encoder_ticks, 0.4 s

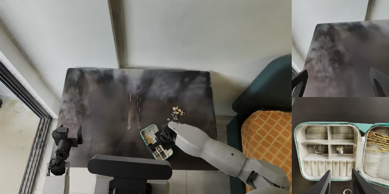R joints -40 -49 73 114 28 -21 79, 389 -111 63, -7 10 -99, 77 64 1, 29. L joints -37 8 16 -129 11 24 7, 412 346 160, 94 2 -34, 1 -100 -4, 89. Camera 63 -33 1276, 44 2 -90, 7 -100 1
1590,1485,2884,3351,2368,1805,2943,29,1631,2140,2233,578,2175,2324,2130,89

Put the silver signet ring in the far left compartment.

1573,1459,2862,3296,2339,1880,2933,30,1631,2140,2233,578,2175,2324,2130,89
